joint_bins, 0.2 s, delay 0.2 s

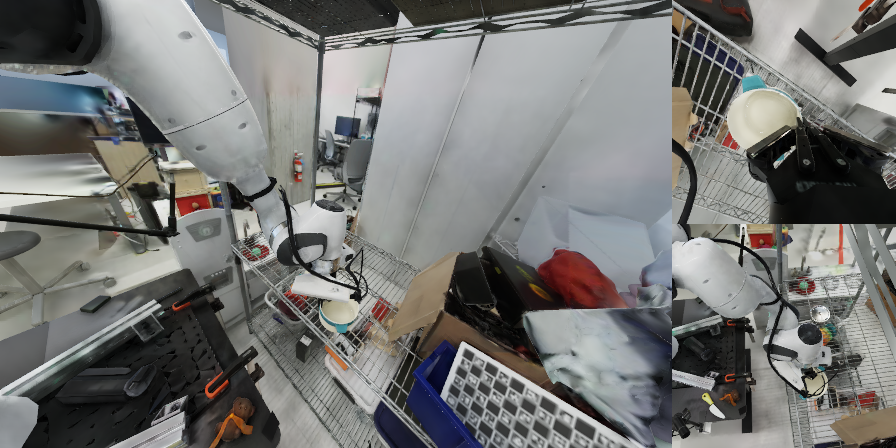R joints -9 38 -2 -116 2 154 -51, 585 -111 57, 1 -1 -100, -62 79 -1, 4. Camera 302 -380 576, 65 57 -50, 70 -70 11

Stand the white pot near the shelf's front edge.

128 128 128 128 128 128 128 0
